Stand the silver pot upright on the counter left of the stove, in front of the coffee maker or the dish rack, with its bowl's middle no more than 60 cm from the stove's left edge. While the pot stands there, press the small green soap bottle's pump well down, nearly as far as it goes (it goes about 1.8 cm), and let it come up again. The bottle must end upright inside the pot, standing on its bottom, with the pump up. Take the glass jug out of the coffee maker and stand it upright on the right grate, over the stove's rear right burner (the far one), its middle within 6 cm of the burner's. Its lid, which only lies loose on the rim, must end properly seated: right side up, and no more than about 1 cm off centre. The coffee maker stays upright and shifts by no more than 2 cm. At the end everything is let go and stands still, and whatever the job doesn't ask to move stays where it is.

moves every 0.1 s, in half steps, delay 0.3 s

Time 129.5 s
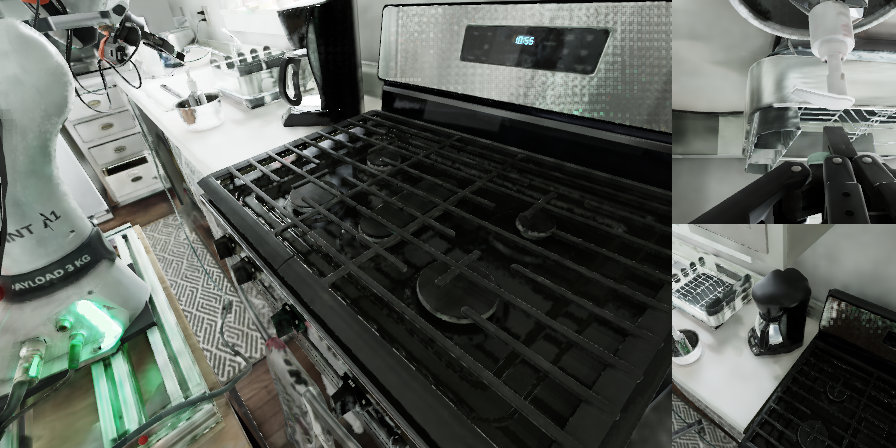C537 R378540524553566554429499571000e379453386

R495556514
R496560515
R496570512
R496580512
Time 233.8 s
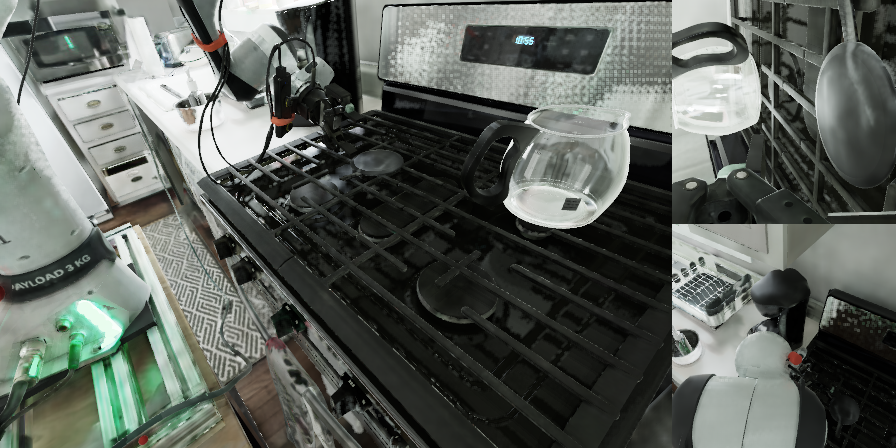C537 R503573415561532427479595524081e431464388

R514518491
R515518486
R515520484
R514520485
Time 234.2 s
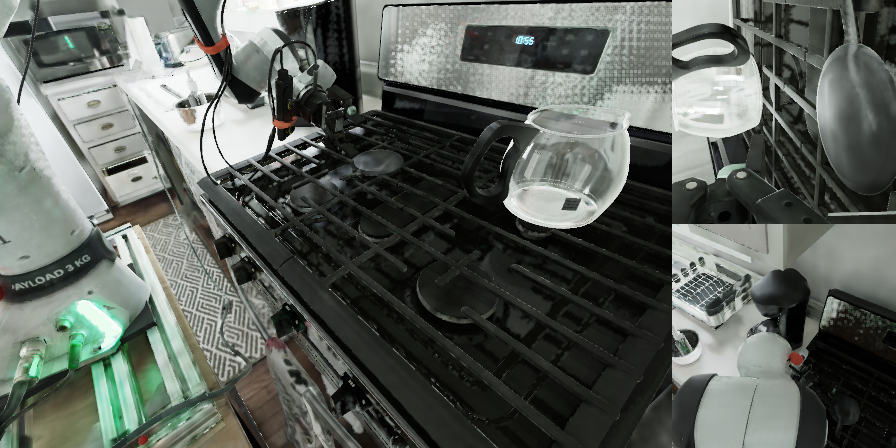C537 R504573414561531427480595523081e432465388

R510518487
R504518491
R502516494
R501516496
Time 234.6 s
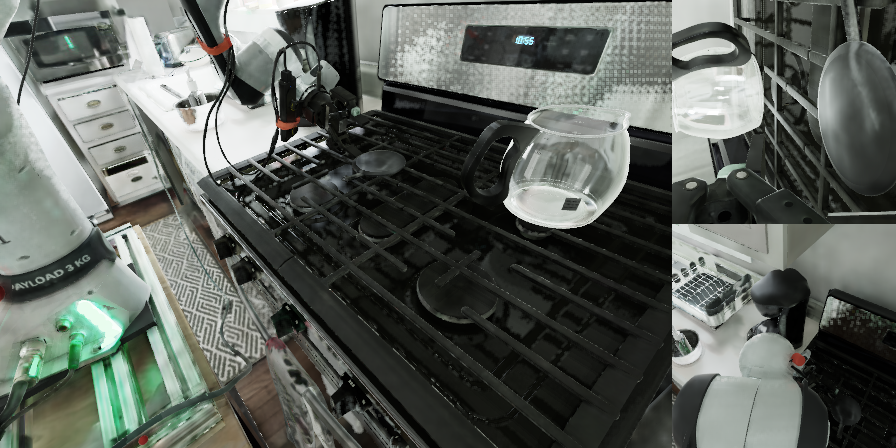C537 R506574412561530427480595523081e432465388

R501516496
R502514494
R501508496
R500502497
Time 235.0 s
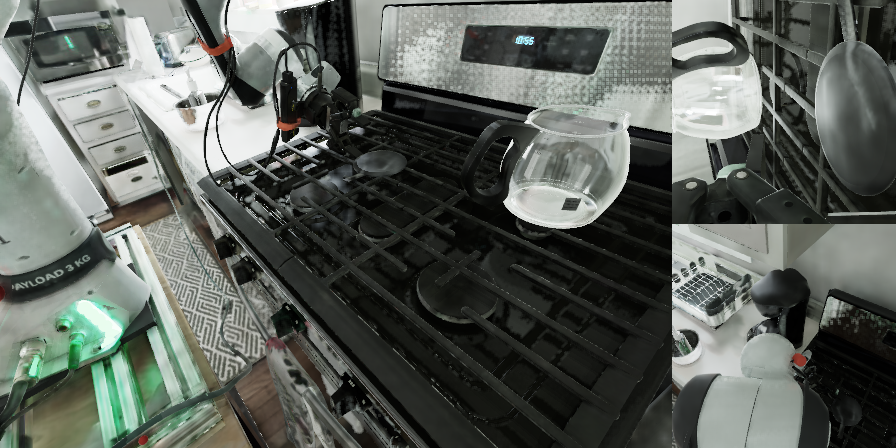C537 R506575412561531427480595524081e432465388

hold
hold
R499496502
R500498500
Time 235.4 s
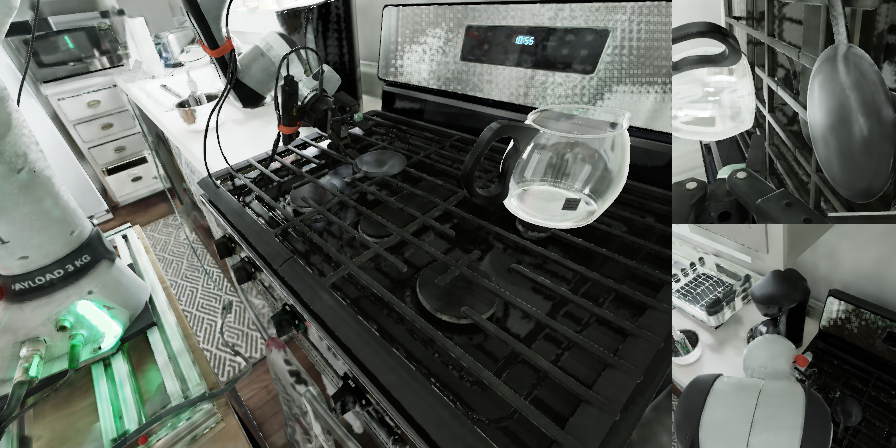C537 R507576411561532428479595525081e433465388

R500500500
R504500495
R506500492
R506500492
R503500492
R501498496
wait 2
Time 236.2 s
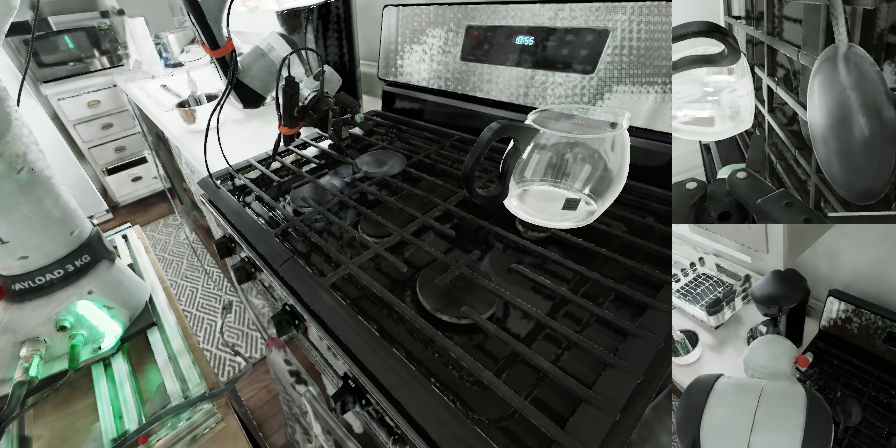C537 R507576411561532428479595525081e433464387

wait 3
R500498500
R502498501
R500498503500500500490
R499496504500500500490
R498494506500500500485
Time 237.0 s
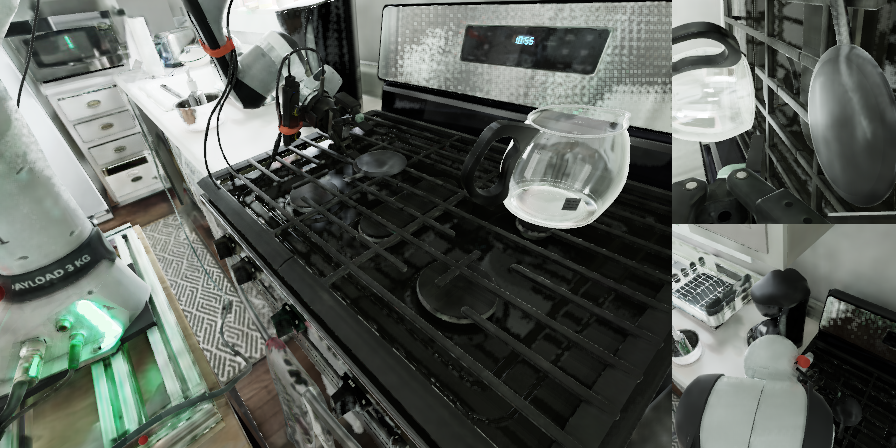C537 R507576410561533428479595525081e433464387

R495492506499500502492
R493492510499500502485
R493490510499500502491
R491490508499502502485
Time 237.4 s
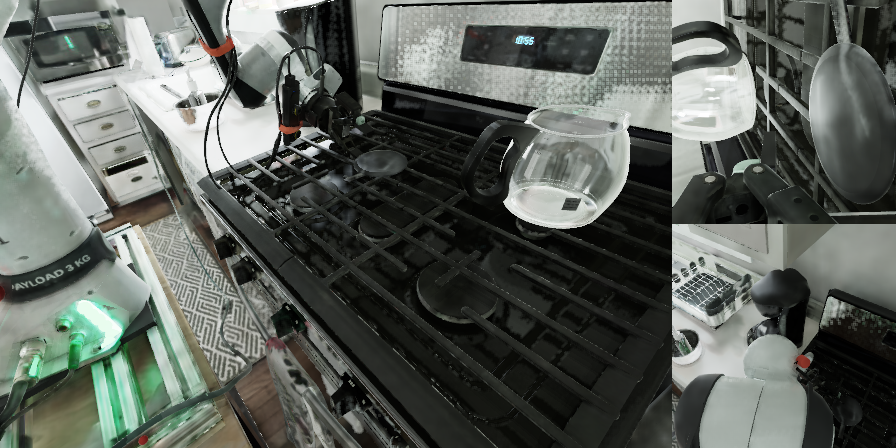C537 R507576411561533428479595525062e433464387

R492490507497502500492
R491492506497502500486
R491492506496502502492
R492494504496502502494
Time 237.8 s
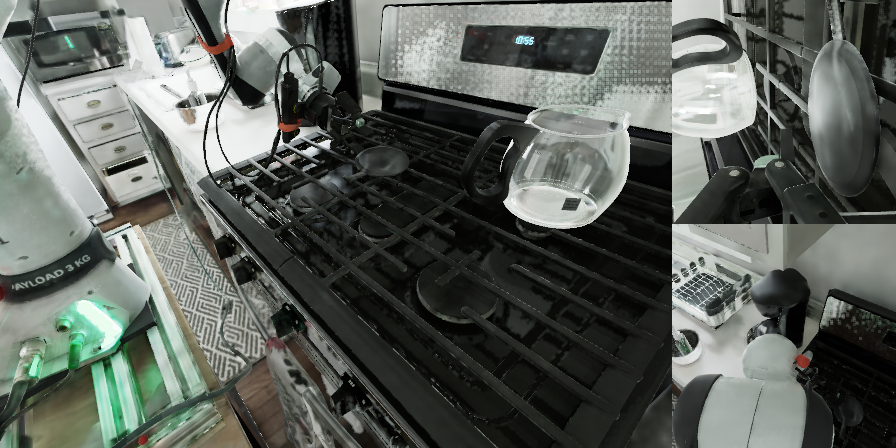C537 R507575412562533429479594526044e433463387

R490494503
R492494501
R492494501
R492494501
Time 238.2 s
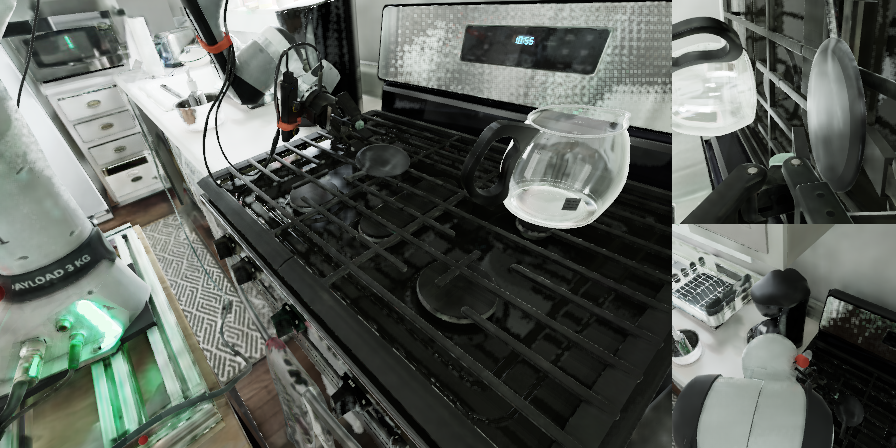C537 R507574412562533429479594526036e432463387

R494494501
R496496502
hold
hold
hold
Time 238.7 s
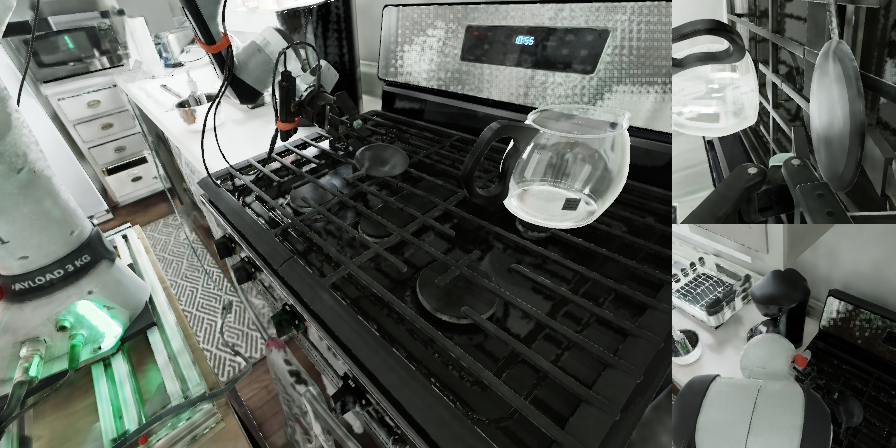C537 R505574412561532428479595525036e432463387

R504502501
R503504500
R503504500
R501504498
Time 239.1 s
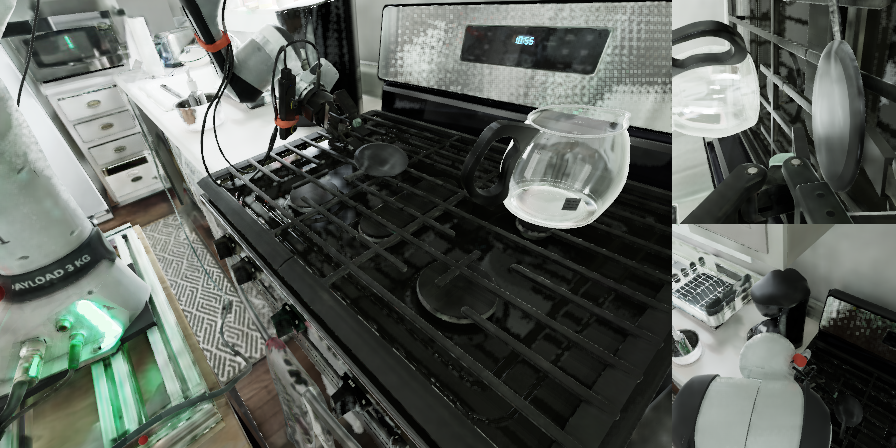C537 R505573413561533428478594525036e432463387

R501506498500500500510
R501508498500500500510
R504510498500500500518
R504512498500500500510
R506514495500500500520
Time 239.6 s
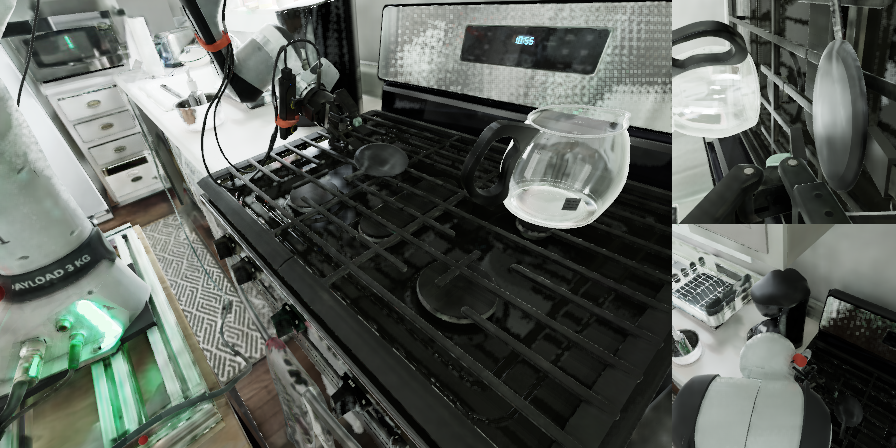C537 R506573413561533427479595525047e432463387

R506516495501500498511
R509516494501500498518
R509516494503498500509
R510516497503498500511
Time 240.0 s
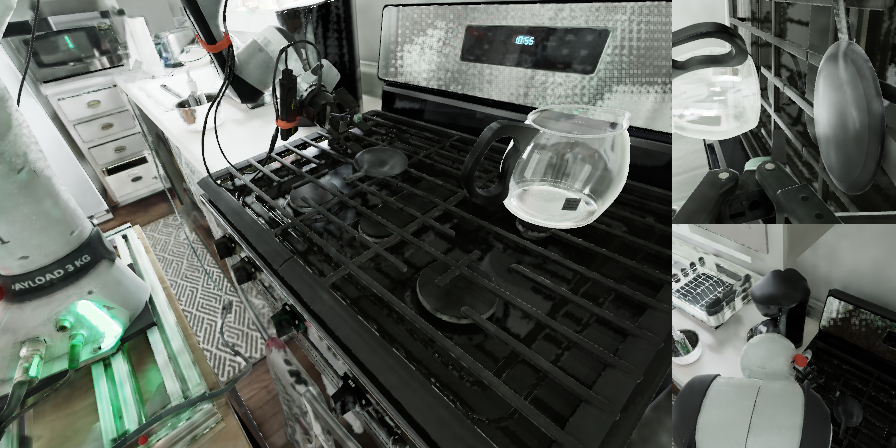C537 R506574412560532427479595524068e432464387

R510516497
R507516500
R507516500
R506516502
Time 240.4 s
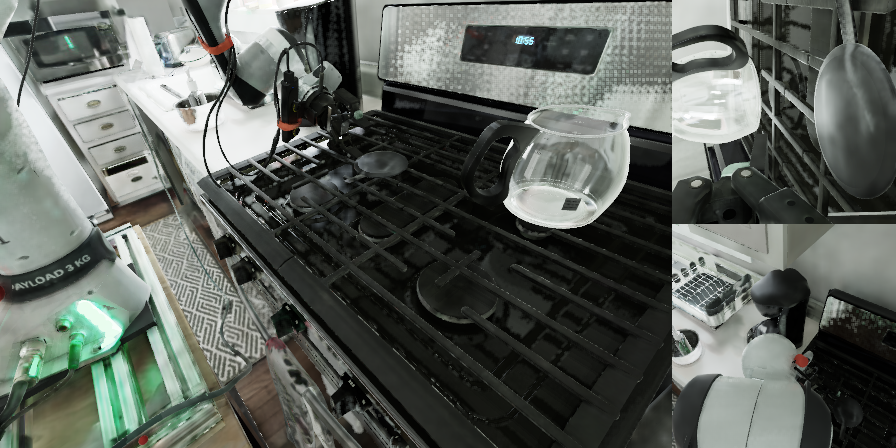C537 R507574410560532426479595523080e433464387

R508514503
R510514500
R511514498
R512512494
R513510492
R510510493
